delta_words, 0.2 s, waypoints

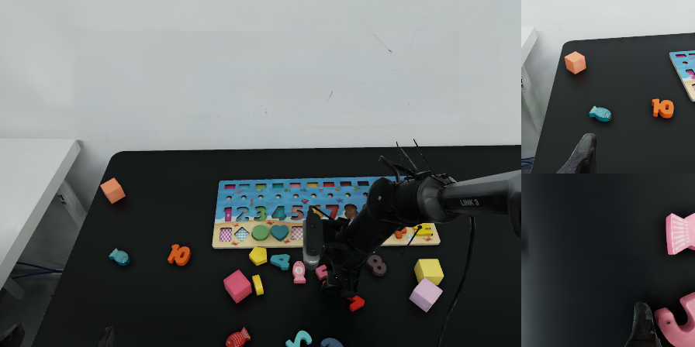R 90 625 328, -33 94 2, 6 1 100, 49. L -249 431 151, 4 33 94, 100 4 -6, 100. Camera 642, -4 73 68, 100 5 0

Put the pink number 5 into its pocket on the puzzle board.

R right 0 close 3
